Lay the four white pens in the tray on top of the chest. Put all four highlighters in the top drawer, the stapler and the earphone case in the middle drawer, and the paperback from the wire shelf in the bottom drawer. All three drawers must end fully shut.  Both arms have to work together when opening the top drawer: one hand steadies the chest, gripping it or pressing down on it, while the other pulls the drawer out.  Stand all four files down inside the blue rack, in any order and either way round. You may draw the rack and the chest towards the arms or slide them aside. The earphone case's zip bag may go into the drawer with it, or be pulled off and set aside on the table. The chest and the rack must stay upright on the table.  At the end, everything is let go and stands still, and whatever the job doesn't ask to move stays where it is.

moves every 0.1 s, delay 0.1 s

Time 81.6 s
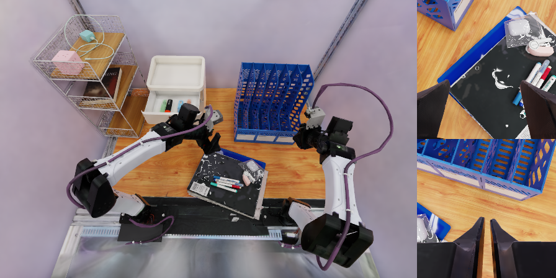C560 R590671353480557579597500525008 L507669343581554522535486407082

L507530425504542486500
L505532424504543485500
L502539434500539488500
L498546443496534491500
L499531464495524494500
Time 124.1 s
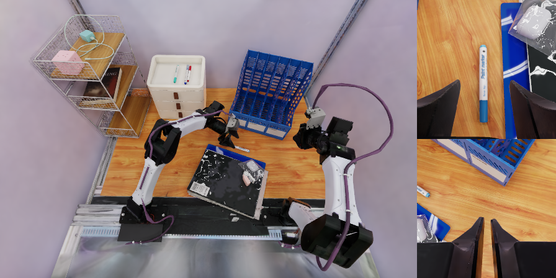C560 R590671353480557580597499525009 L534701362585538465462499407056

hold
hold
hold
hold
L507509502501499500473
L514518504502498499473
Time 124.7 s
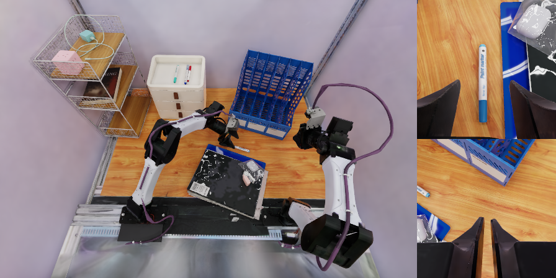C560 R590671353480557580597499525009 L534702362585538465462499407053

L515525503501498500480
L514533499499498502500
L510535496497498503500
L506532496498498504500
L504527499498498504500
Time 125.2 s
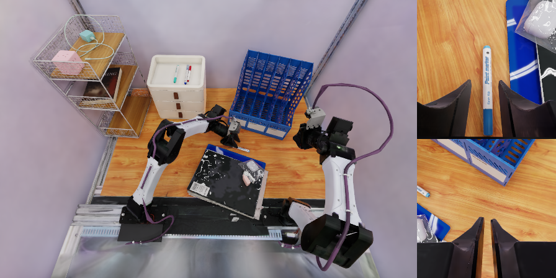C560 R590671353480557580597499525009 L537707362586537466463501407030

L503525500499498504500
L503521500499498504500
L502518499499498504500
L502515499499498503500
L502513498498499503500
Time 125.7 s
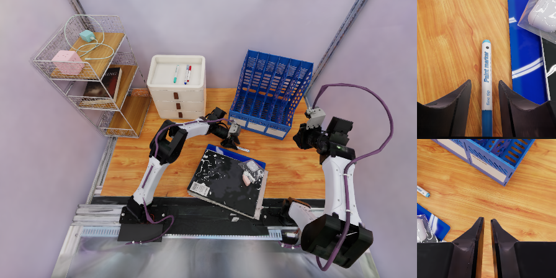C560 R590671353480557580597499525009 L537711362586537466463501407030

L502513499498499503500
L502512499498499504500
L502510499499499503500
L502505500
L501504501
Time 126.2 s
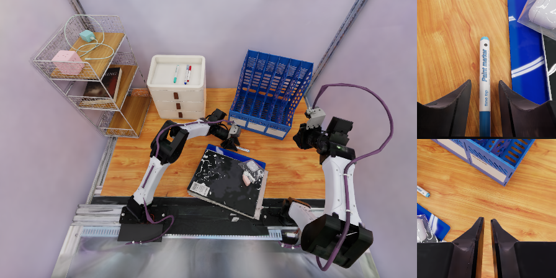C560 R590671353480557580597499525009 L538714362586538466463499407030

L501504501
L500504501
L499503500
L498503500
L498503500
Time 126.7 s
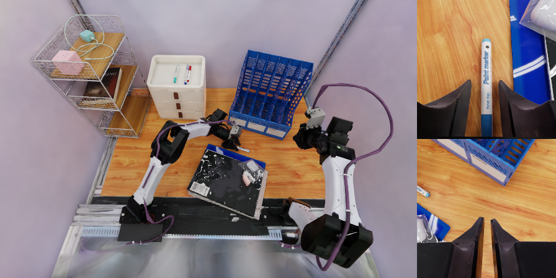C560 R590671353480557580597499525009 L538714362586538466463500407030

L498504500
L498503500
L498503500
L498503500
L498503500499499501471
L498503500499499501471
L498503499499500501482
L498503498498500501490
L498503498499500501490
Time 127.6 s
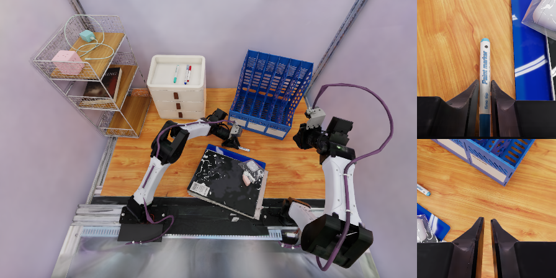C560 R590671353480557580597499525009 L538714362586539467464500407012

L498503498499500501490
L497493497498500502490
L495484495496500503490
L497471497498500501490
L500459500500500499490
L501460501
L502460503503500497490
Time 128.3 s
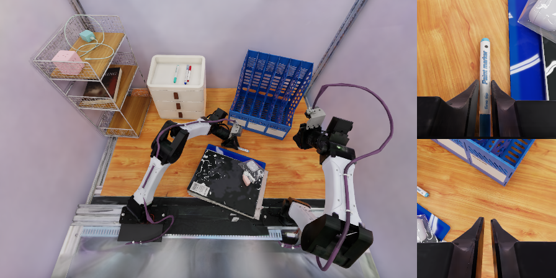C560 R590671353480557580597499525009 L537714361584541465465494407012

L504461504505501495490
L505461505505501494490
L506461505506501493490
L506461506507501493490
L506462506507501493490
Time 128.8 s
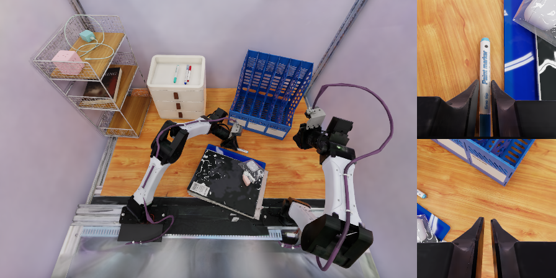C560 R590671353480557580597499525009 L536713360583543465465490407012

L507464506507501492490
L507471506506501493490
L505483504504501495490
L504495502502501496490
L502502500
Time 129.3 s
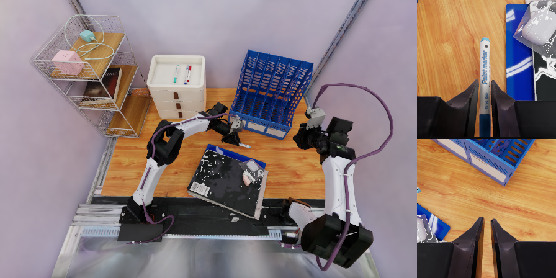C560 R590671353480557580597499525009 L538703362585541467465498406012

L501504498
L500505497
L499506497
L498507496497501501490
L498508497497500502490
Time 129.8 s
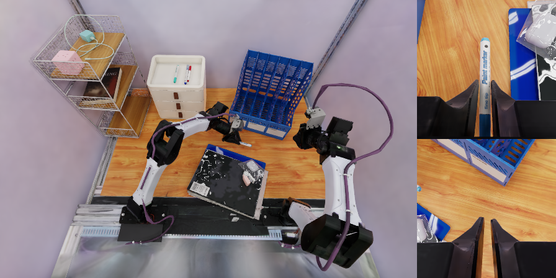C560 R590671353480557580597499525009 L539702363586539468464501407012

L498508497497500502490
L497508497498500502490
L498508497498500502490
L493490505497493502490
L489471513497486502490
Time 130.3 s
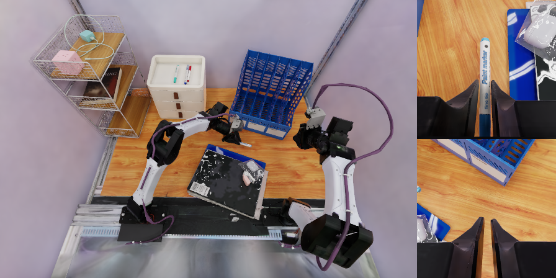C560 R590671353480557580597499525009 L538702362586539467465499407012

L478449522498476501490
L470423534503468500490
L464407543506462499490
L462405547507460499490
L460417544505459501490
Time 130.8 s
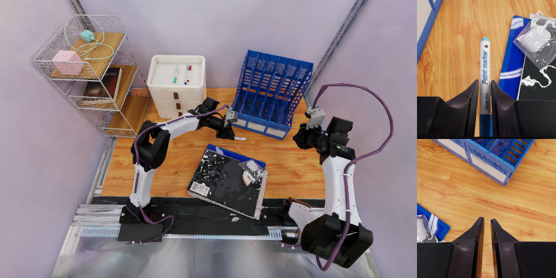C560 R590671353480557580597499525009 L529687365591540487489491401012

L458430541502459503490
L456437540500458504490
L452437540500457504490
L447435545501456503490
L443429551505455502490
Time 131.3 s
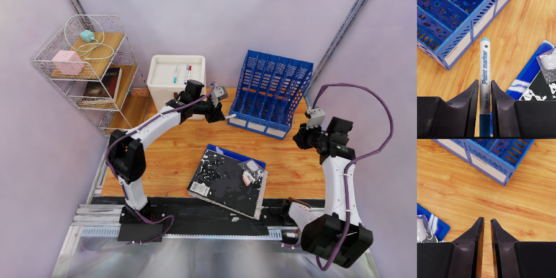C560 R590671353480557580597499525009 L514661378585544529536492407012

L435434557507455501490
L429443559508454501490
L426459558506457501490
L426469557506458501490
L428474554506461501490
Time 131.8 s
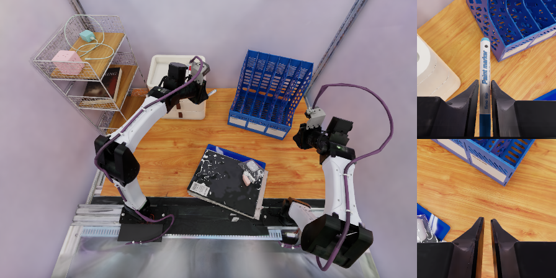C560 R590671353480557580597499525009 L495648395565544562571496429012

L431478552506462501490
L429483554504461502490
L426488557503460502490
L424492560502459502490
L423494559503459503490
